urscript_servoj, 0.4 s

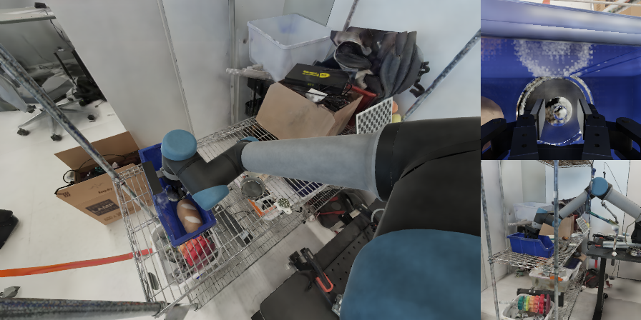R joints -168 -31 69 -150 -83 -77, 803 338 55, 33 20 -92, 94 -3 33, 32. Camera 402 322 597, 53 -36 -76, -54 -84 2
servoj([-2.9335, -0.5479, 1.2068, -2.6116, -1.4436, -1.3434])
rq_move(160)

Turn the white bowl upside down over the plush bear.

servoj([-2.9311, -0.5658, 1.2097, -2.6009, -1.4486, -1.3415])
